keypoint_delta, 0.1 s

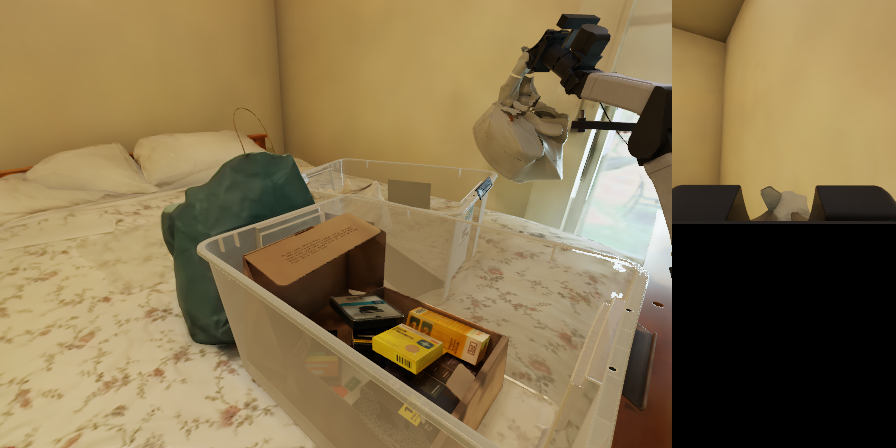R 566 -58 1080, -16 -45 88, 98 0 17, 11. Camera 423, 0 41 91, 100 0 0

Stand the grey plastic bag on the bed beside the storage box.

R493550519496531512473531510
